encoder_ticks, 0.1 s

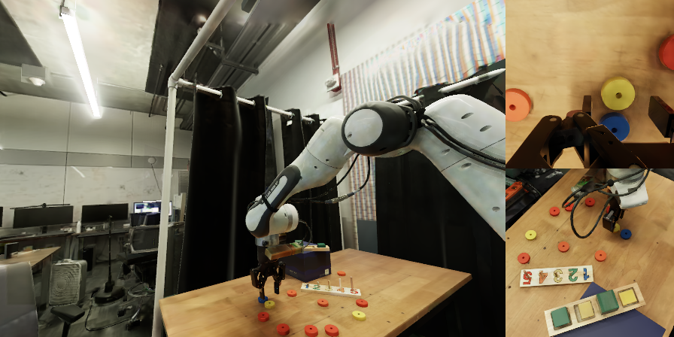R joints 23 26 -11 -106 7 133 1, 625 144 40, 0 0 -100, -12 99 0, 56. Camera -62 505 381, 90 -42 14, -41 -91 -5
2305,2349,1927,838,2125,3560,2057,56

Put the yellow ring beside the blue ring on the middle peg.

2306,2361,1929,837,2127,3572,2061,55
